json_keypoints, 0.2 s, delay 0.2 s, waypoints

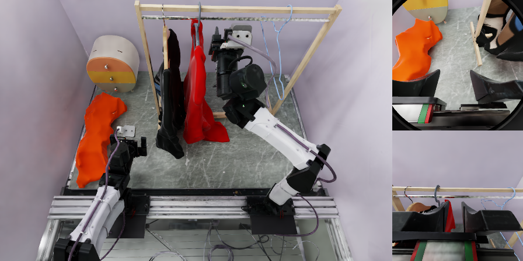R 371 -48 572, 89 2 45, 2 -100 1, 36. L 258 290 103, 95 1 -32, -2 -100 -9, 88. Camera -176 48 949, 50 -4 -86, 0 -100 4
{"right": {"points": [263.7, -50.6, 517.8, 370.0, -19.7, 571.9, 371.2, -75.7, 572.7]}, "left": {"points": [144.4, 288.8, 140.6, 257.3, 236.7, 97.9, 259.2, 343.8, 107.6]}}

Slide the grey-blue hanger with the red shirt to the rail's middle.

{"right": {"points": [273.9, -5.7, 517.8, 380.2, 25.1, 572.0, 381.4, -30.5, 572.6]}, "left": {"points": [144.4, 298.8, 180.6, 257.8, 272.2, 140.2, 258.8, 328.3, 145.3]}}
